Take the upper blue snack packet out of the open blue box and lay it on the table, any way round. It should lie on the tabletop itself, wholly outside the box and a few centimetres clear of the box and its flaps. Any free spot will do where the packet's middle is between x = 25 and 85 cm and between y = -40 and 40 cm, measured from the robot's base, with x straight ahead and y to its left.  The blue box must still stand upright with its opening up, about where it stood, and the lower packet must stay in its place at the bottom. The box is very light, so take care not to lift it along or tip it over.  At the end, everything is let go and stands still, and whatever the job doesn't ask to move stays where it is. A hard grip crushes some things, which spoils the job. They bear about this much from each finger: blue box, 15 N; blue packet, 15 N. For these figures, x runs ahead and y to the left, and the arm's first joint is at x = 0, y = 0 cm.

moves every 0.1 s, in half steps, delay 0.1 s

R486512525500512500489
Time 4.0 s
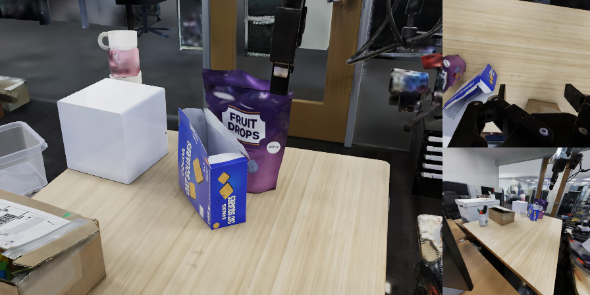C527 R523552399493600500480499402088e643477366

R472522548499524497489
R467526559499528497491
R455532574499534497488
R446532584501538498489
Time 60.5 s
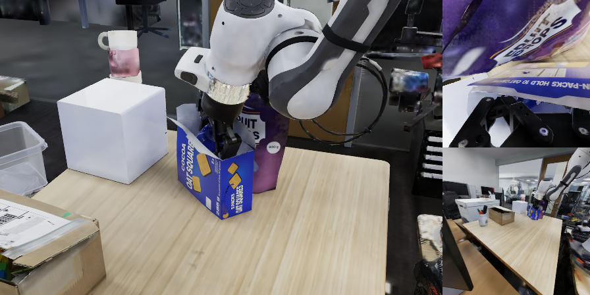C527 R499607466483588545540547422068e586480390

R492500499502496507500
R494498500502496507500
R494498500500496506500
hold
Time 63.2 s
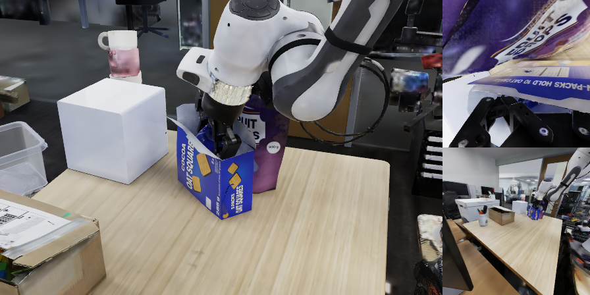C527 R498607466480587544540549422067e585481390

R502500501501500498494
hold
hold
hold
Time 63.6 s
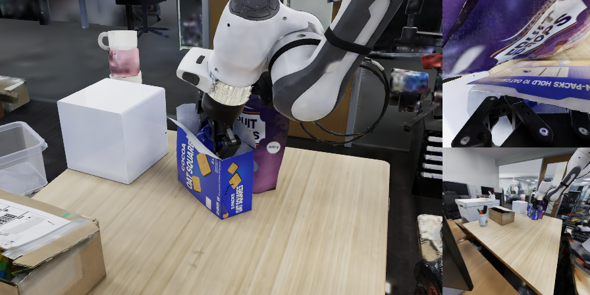C527 R498607466480587544540549422061e585481390

hold
hold
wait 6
R498500499502500501506
R498500499502500501506
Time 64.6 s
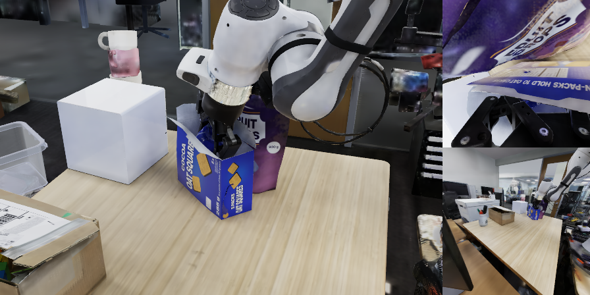C527 R498607466480587544540549422061e585481390

R497500501500500500496
R497500501499500502492
R499500502499502502495
hold
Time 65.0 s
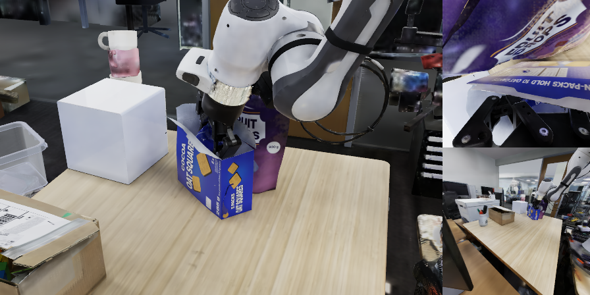C527 R498607466480587545541549423058e585481390

hold
hold
hold
R499500502500500500505
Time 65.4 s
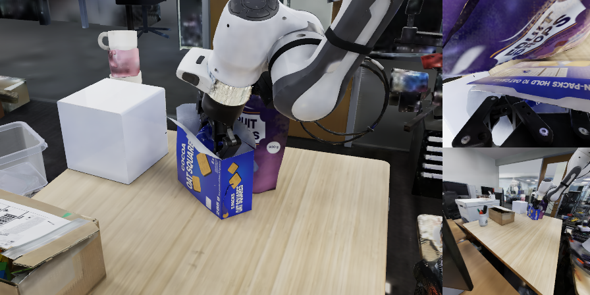C527 R498607466480587545540549422059e585481390

R499500502500500500505
R499500502500500500496
R499502502500500500493
R499502502500500500495
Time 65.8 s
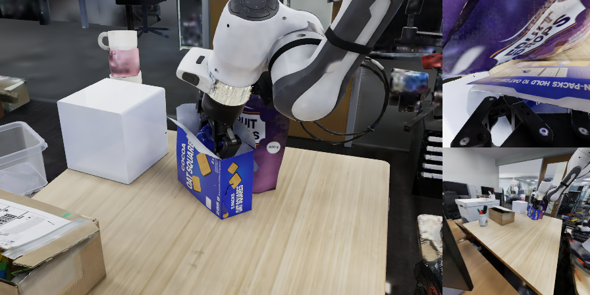C527 R498607466480587545540549422060e585481390

R497500501
R497500501
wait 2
R498502499500498500505
R498502499500498500505
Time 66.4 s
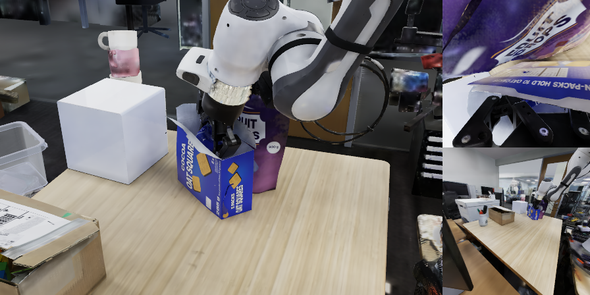C527 R498606466480587545540549422058e585481390

R498502499500498500496
R498502499500498500493
R498502499500498500495
hold
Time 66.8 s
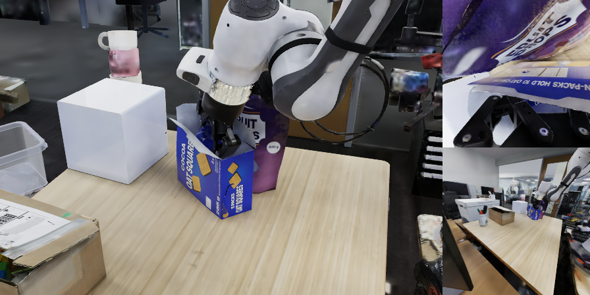C527 R498606466480587545540549422055e585481390

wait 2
R498502499500498500506
R498502499500498500506
R498502499500498500496
R500502500500498500493
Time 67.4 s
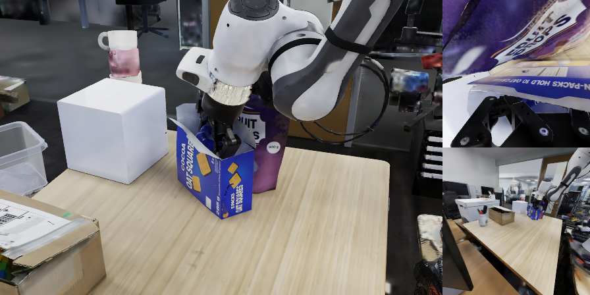C527 R498606466480587545540549422061e585481390

R500502500500500500495
hold
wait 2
R500500500500500500505
R500500500500500500505
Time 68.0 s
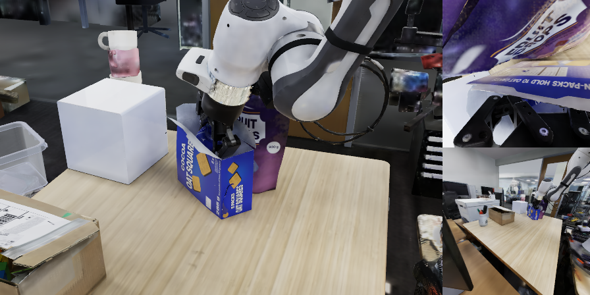C527 R498607466480587545540549423055e585481390

R500500500500500500496
R500500500500500500493
R499498502500500500495
hold
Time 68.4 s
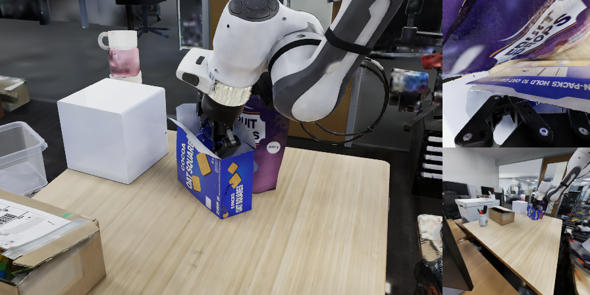C527 R498607466480587545540549423053e585481390

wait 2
R500498500500500500505
R500498500500500500505
R500498500500500500496
R500500500500500500494
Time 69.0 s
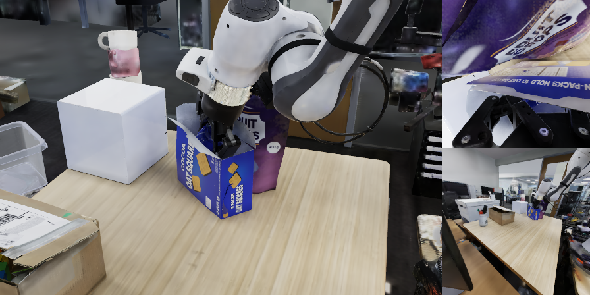C527 R498607466480587545540549423057e585481390

hold
hold
hold
hold
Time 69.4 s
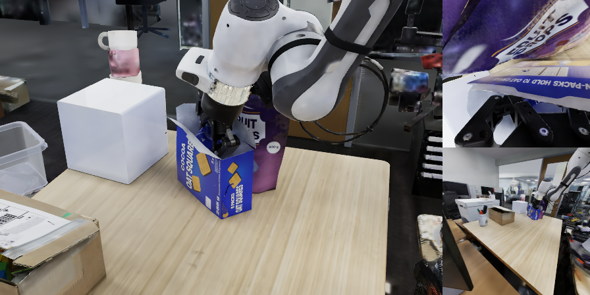C527 R498607466480587545540549423052e585481390

R503500499500500500505
R503500499500500500505
R503500499500500500496
R503502499500500500493
R503502499500500500495
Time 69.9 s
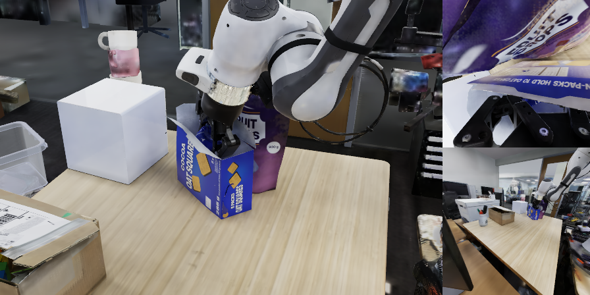C527 R498606466480587545540549423053e585481390

hold
hold
hold
hold
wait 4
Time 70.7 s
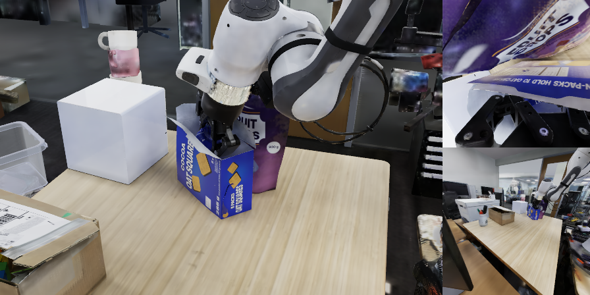C527 R498606466480587545541549423051e585481390

hold
R503498499
R503494497
R504488495
R504482493
R504482493
R504482493
R504482495
R504482495
R503484497
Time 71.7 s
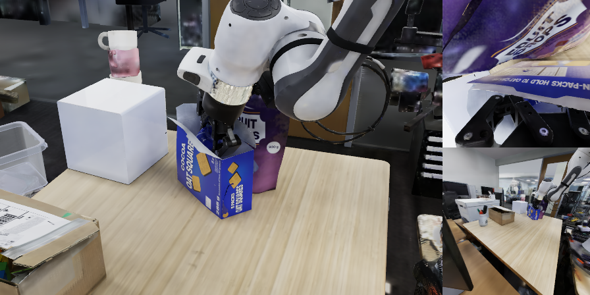C527 R498606466479587545541549423051e586480390

R501486498
R499490497
R499494497
hold
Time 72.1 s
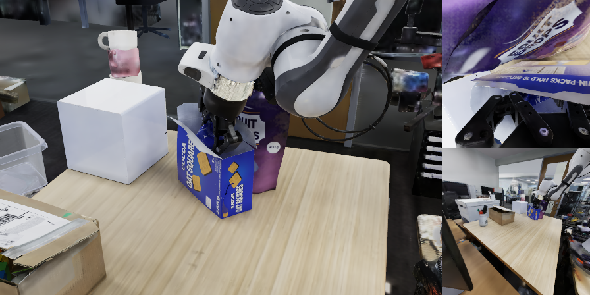C527 R499604465480587545540549423051e587480389

hold
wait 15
R500490500
R501478496
R502468494
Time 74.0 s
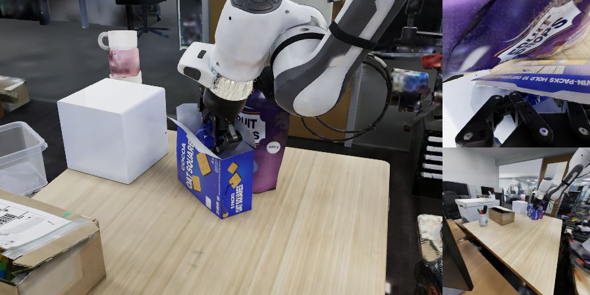C527 R498604465480587545540549423051e588479389

R505456491
R507444490
R511438487
R516434484
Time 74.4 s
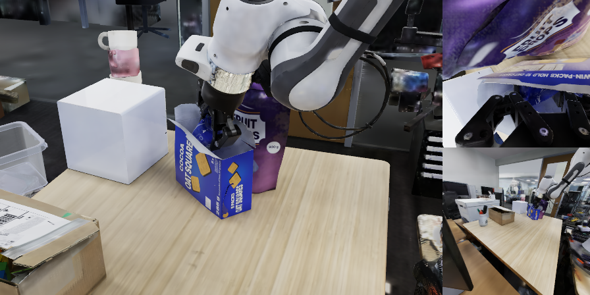C527 R498600464480587545540549423051e590478388

R518434483
R519434481
R521434479
R518450483
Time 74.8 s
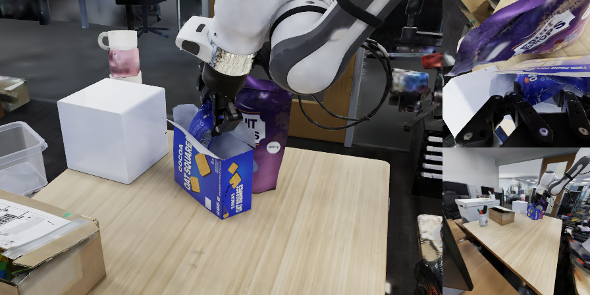C527 R499592463480587545540549423051e596476385

R515468486
R512482489
R511492491
R509494492
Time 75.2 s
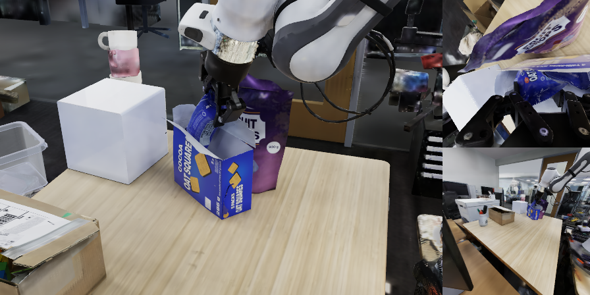C527 R500587462480587545540549423051e600475384

R508494494
R506492496
R505492497
R503494499
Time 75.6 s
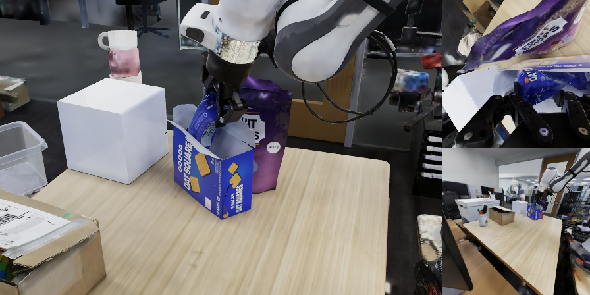C527 R500587461480587545540549423051e601474384

hold
hold
hold
hold
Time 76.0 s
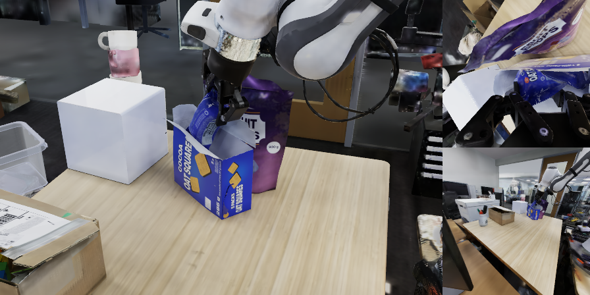C527 R501586461480587545540549423051e602474383

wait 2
R501476498
R504452495
R505426491
R506406489
R504394487
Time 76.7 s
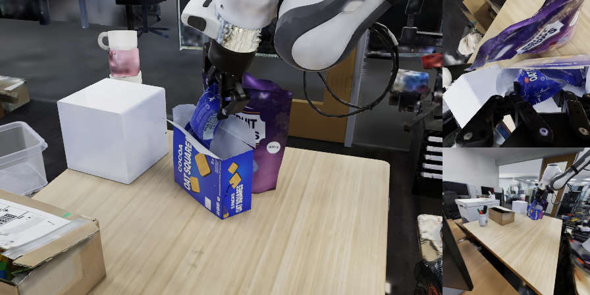C527 R501581460480588544540548422051e606473382

R503388484
R502390475
R501394471
R502422448505500504500
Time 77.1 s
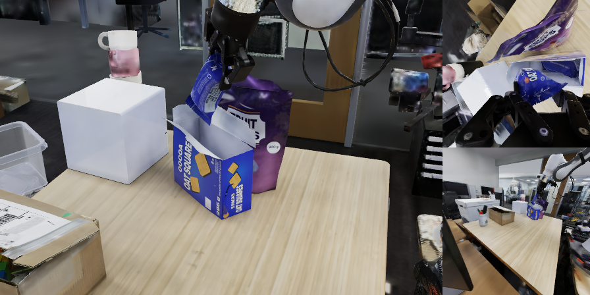C527 R502566457480587544540548422051e615472378

R504446430508500507500
R503472438506500506500
R509492432508502507500
R512504428512504508500
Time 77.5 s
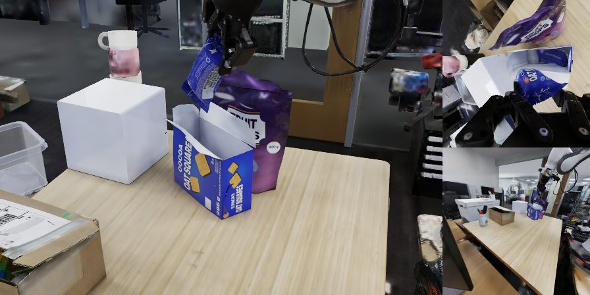C527 R502558447477587545542550424051e623472375

R514508423514506509500
R515510414513506511500
R513506412513504512500
R514504416513504512500
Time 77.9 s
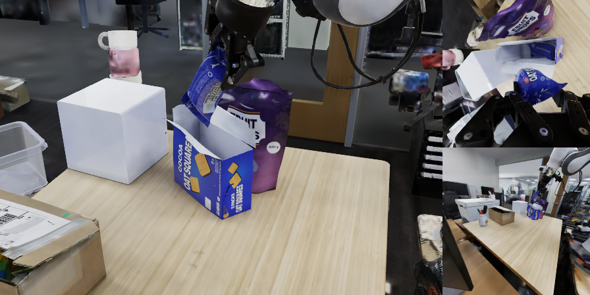C527 R503560434475584548541554426051e629473371

R514506416515504513500
R512508416514504515500
R512508418514504515500
R507518420514504515500
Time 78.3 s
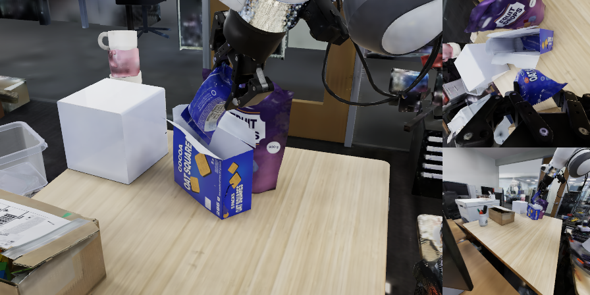C527 R505562420472581552539559429051e634474367

R501528425516504516500
R496534434514504515500
R490546438514504515500
R483552442513502517500
